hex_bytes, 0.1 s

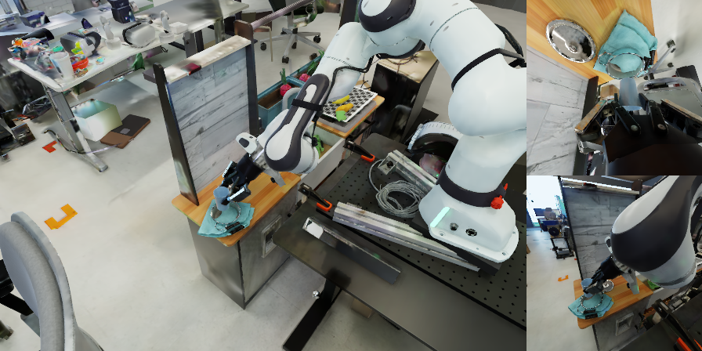R -128 781 697, -66 72 -23, 32 -1 -95, 47. Camera 898, 0 70 71, 100 0 0

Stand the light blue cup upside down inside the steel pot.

808803802800800800E9A
